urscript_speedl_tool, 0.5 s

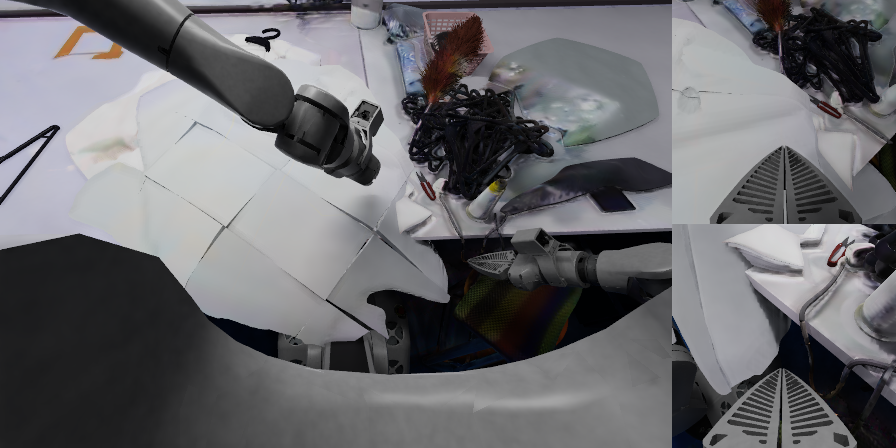R 366 684 274, -43 82 38, 66 0 75, 0. L 78 505 435, 32 82 48, 83 0 -56, 0. Base. Head 0 60. Camera 653, 0 87 50, 100 1 0

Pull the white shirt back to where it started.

speedl(in_tool([0.000, 0.000, 0.000, 0.00, 0.00, 0.00]), a=5) # right
rq_move(255) # right
speedl(in_tool([-0.020, -0.182, -0.097, 0.02, -0.04, -0.02]), a=5) # left
rq_move(255) # left
set_base([0.000, 0.000, 0.000])
set_head([0.00, 0.00])
